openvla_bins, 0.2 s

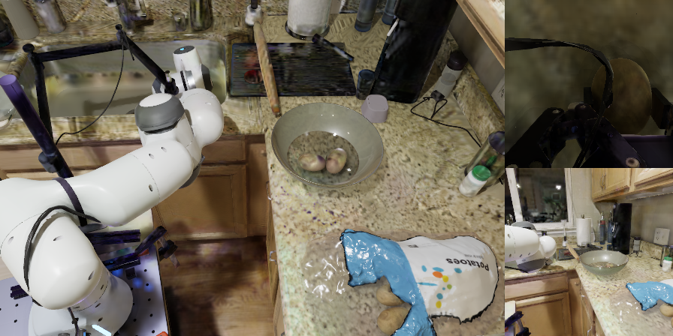R -161 -135 1426, 15 68 71, 26 -72 64, 56. Camera 863, 0 -60 -80

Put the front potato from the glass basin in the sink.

128 128 128 128 128 128 46
